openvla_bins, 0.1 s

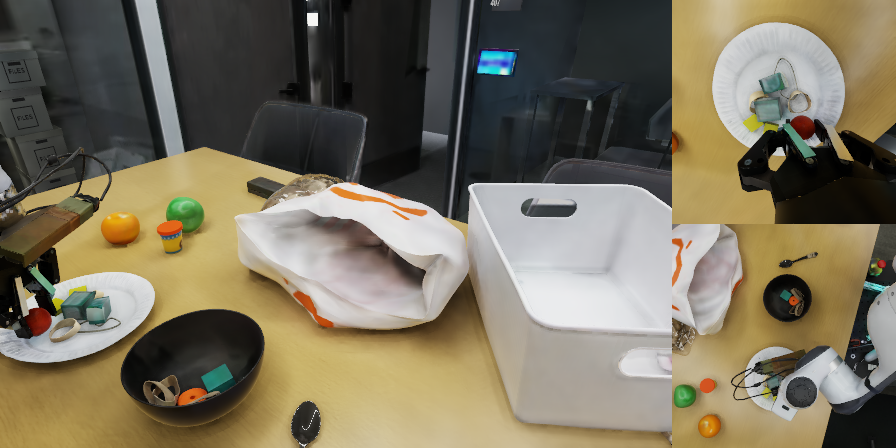R -457 147 654, 3 87 50, -15 50 -85, 42. Camera 447, -3 -89 -45

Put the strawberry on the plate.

128 128 128 128 128 128 7
